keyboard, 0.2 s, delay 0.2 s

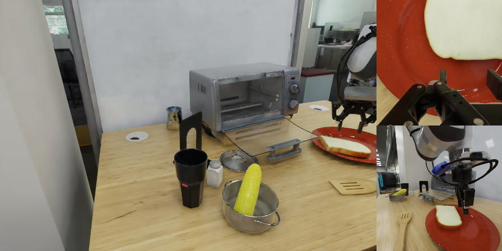R 558 346 716, 5 100 7, -92 2 40, 56. Camera 407, -1 41 91, 100 3 0

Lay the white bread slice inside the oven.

> f6 x1
